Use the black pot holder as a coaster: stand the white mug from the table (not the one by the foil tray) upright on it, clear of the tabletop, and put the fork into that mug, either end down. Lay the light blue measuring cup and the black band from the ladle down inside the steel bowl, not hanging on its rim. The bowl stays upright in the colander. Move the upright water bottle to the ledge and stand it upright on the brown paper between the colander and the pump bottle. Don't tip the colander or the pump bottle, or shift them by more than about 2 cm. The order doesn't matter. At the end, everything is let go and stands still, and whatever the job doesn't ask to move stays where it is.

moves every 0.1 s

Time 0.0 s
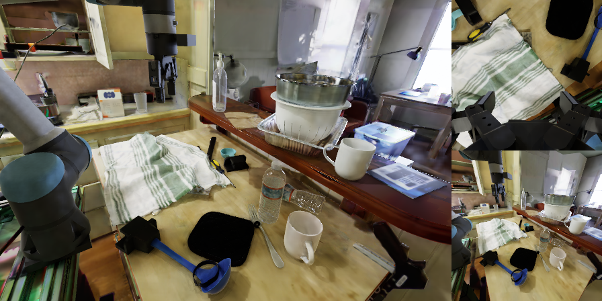C527 R462541404502600500490500401085

R512505492500501500500
R524511484500502500500
R543519472500508500500
R552524466500513501500
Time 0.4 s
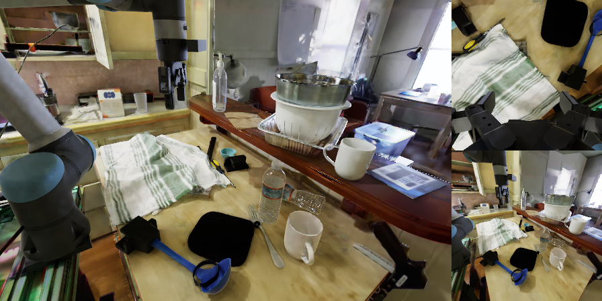C527 R472545397503600500484500401085

R560527460500519501492
R560528459501522501492
R561528459501525501478
R561528459501526501486
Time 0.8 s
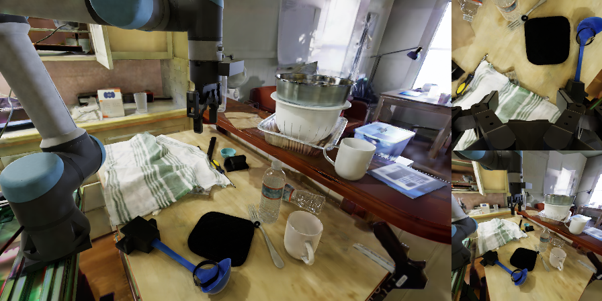C527 R494554383502600500458501409070

R562528459500527501471
R561529459500528501485
R561531460500528501471
R560533460501527501484
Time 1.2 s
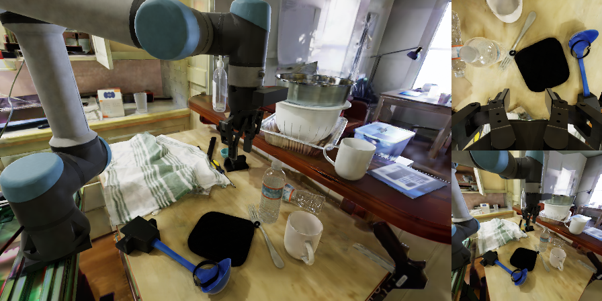C527 R516564368501600500430501429041

R559536461501525501484
R557538461500524501500
R553543464500521501500
R550545465500518501500
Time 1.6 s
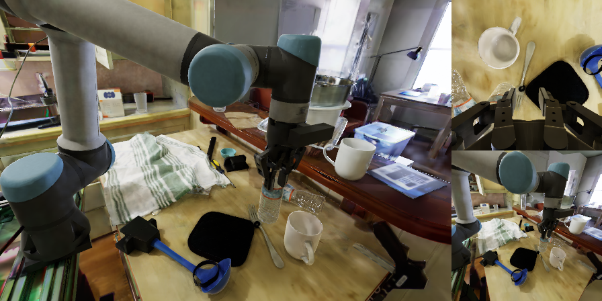C527 R536578355501600500412500452032

R538542474500511501500
R528537480500507501500
R513522490
R505511495
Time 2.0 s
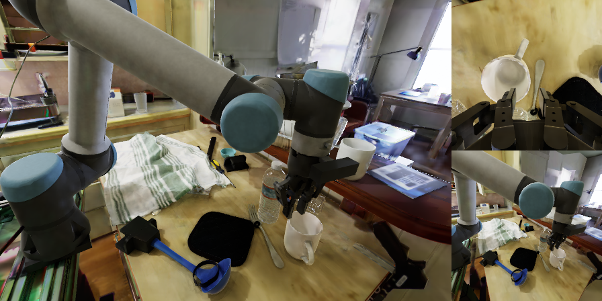C527 R546589349500600500409500459032

R499502499
R499502499
R499502499
R499502500
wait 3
R500507497
R500513494
R501518494
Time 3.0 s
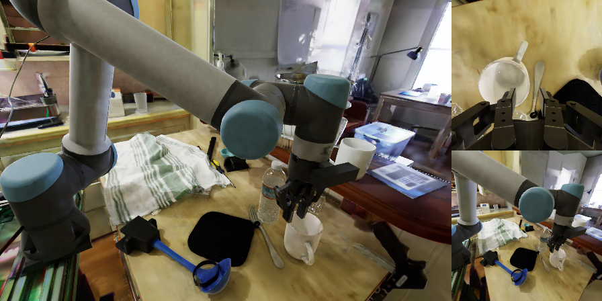C527 R546592347500600500409500459032

R501519496
R501519498
R500520499
R500519499
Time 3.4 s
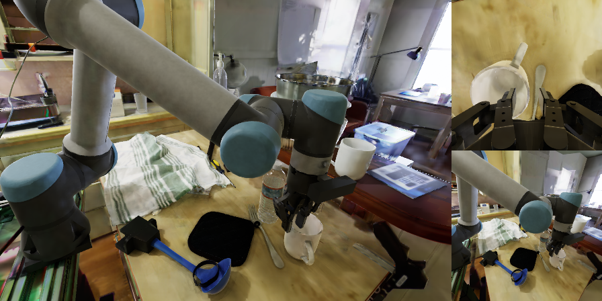C527 R546599347500600500409500459032

R500520500
R500516500
R500513500
R500505500500499499468
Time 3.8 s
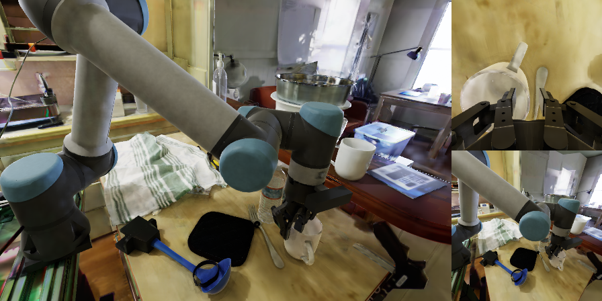C527 R546604346500600500409500459031

R500501500500499500468
R500499500500500500469
R500499500500500500484
R500500501500500500493
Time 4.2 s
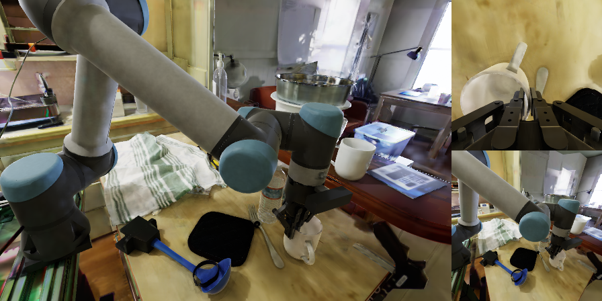C527 R546604346500600500409500459007

R499500501500500500493
R499500501500500500493
hold
hold
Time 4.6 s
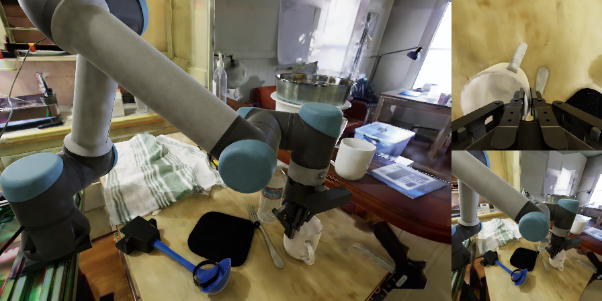C527 R546604346500600500409500459007

hold
R497486501500502500493
R495471502500504500493
R480457509500512500493
R468453514500519500493
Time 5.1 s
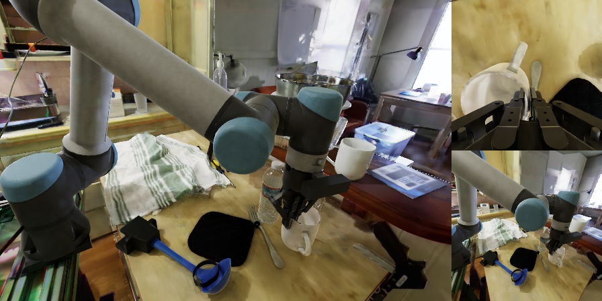C527 R542595348499600500405499468007

R448463523500529499493
R439475527500534499493
R431492531499538499493
R432499530499538499493
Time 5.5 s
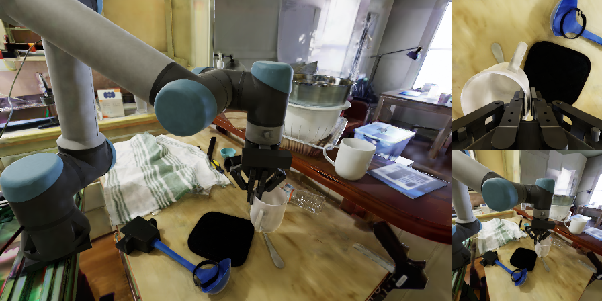C527 R522587356499600500400499504007

R434509529499534499493
R436514528500530499493
R449515523500519499493
R460514519500511499493
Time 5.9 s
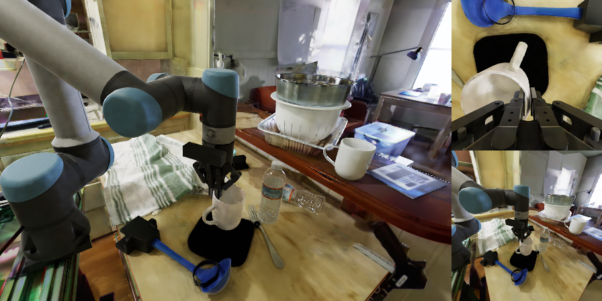C527 R499593366499600500409499542007

R481506510
R492501505
R502497500
R502497500
R502497500
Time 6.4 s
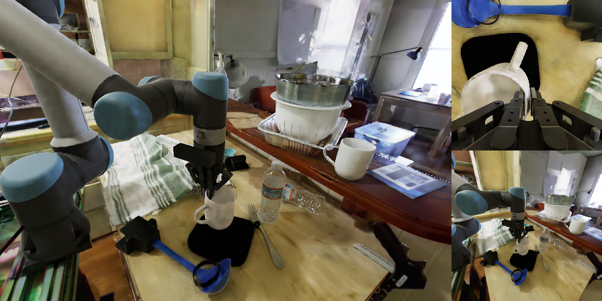C527 R494595368499600500410499544007

R501498501
hold
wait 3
R501509499
R502520499
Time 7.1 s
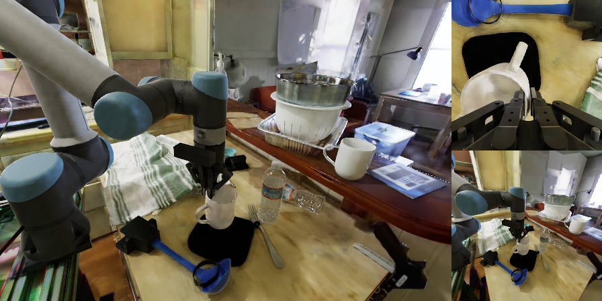C527 R494595369500600500410500544007

R501521499
R500515499
R499507500500500500523
R498505500500500500523
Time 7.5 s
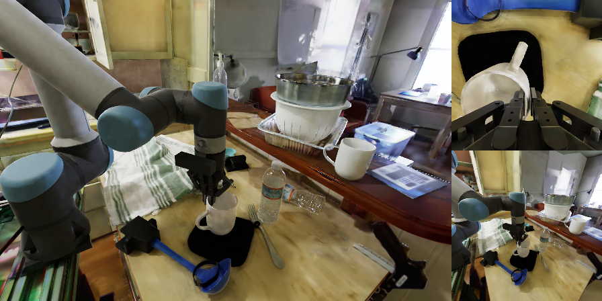C527 R495600368501600500410501544012

R498503500500500501523
R498503499500500501513
R499503499
R498503500
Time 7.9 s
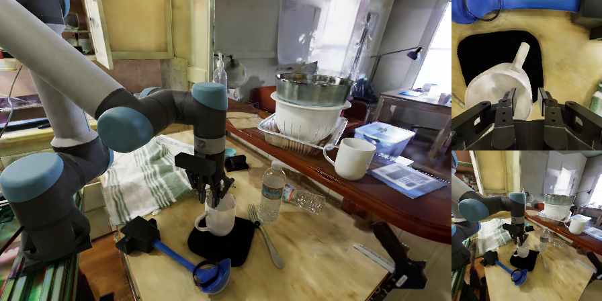C527 R495601368501600500410501544030

R499502500
hold
hold
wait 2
R500485499500497500500
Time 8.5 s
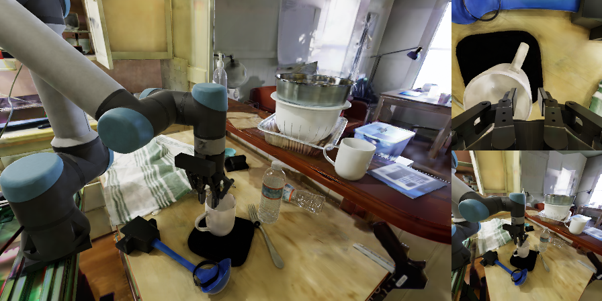C527 R494601368500600500410500543030

R499469498499493499500
R499451490498479497500
R498445482496468495500
R496456467494459495500
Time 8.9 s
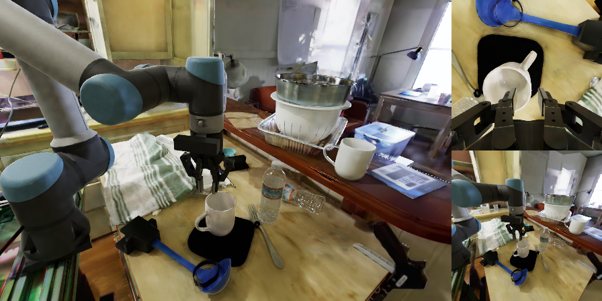C527 R493585364504600497401504517030

R495472458493458495500
R495497453492457495519
R496509454492457495519
R497523457491458496534
